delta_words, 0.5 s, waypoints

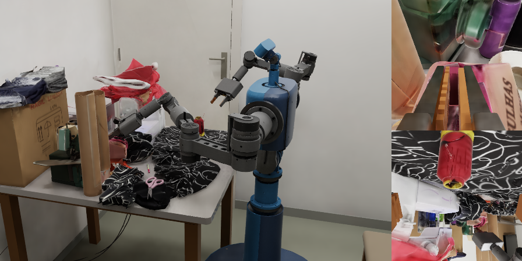R 115 647 2208, -61 64 -46, 60 0 -80, 68. L -367 652 1710, -82 56 -11, -13 0 99, 5. Camera 812, 0 34 94, 100 0 0

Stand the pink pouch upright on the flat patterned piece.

L right 195 up 14 away 27 cw 27 close 5
